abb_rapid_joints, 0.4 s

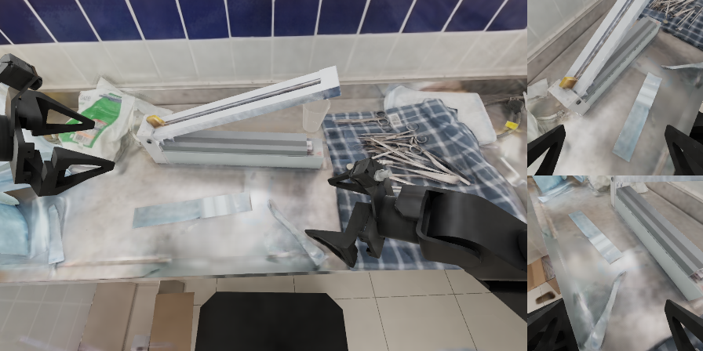R joints -2 41 33 -132 -40 12 50, 373 -71 146, 38 74 -56, 89 -46 0, 99. L joints 69 -88 -88 118 73 -21 -24, 444 290 218, 45 -59 -67, -80 -60 0, 99. Torso joints 12. Base. Camera 220 24 503, 51 1 -86, 1 -100 -1
T_ROB_R: MoveAbsJ [-2.4,41.3,32.7,-132.2,-39.9,11.8,49.7], vmax, fine, tool0;
T_ROB_R: g_MoveTo 99.3;
T_ROB_L: MoveAbsJ [69.0,-88.4,-88.4,117.7,73.4,-21.3,-24.0], vmax, fine, tool0;
T_ROB_L: g_MoveTo 98.8;
Set_torso [12.2];
Set_base [0.0,0.0,0.0];

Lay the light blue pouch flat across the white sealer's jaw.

T_ROB_R: g_MoveTo 99.1;
Set_base [18.8,2.6,0.0];
